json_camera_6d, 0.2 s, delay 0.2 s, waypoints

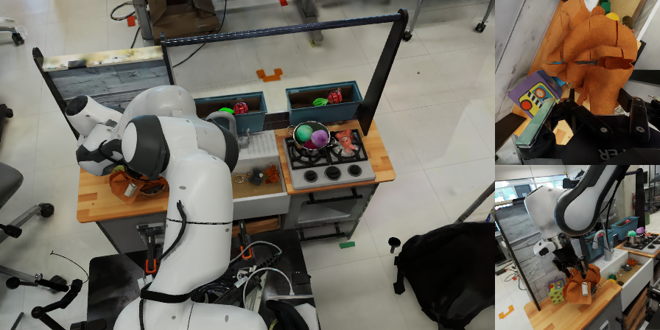R -367 10 1347, 20 47 86, 59 64 -49, 71. Camera 1271, 0 -54 -84
{"arm": {"position": [-0.367, 0.010, 1.347], "rotation": [0.785, -0.602, 0.145, 0.586, 0.644, -0.492], "gripper": 0.071}}

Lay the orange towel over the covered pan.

{"arm": {"position": [-0.369, 0.010, 1.348], "rotation": [0.784, -0.602, 0.150, 0.588, 0.644, -0.488], "gripper": 0.072}}
